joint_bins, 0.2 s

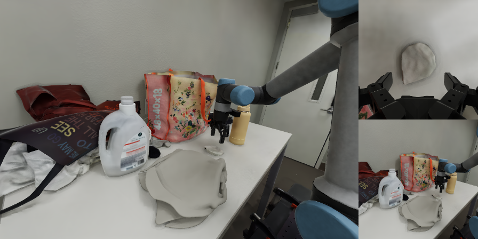R joints -205 -77 113 -126 -90 87, 524 -92 86, 0 0 -100, -93 36 0, 85. Camera 116 493 400, 74 -59 -31, -60 -80 7

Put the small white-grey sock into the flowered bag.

128 137 134 113 128 130 254
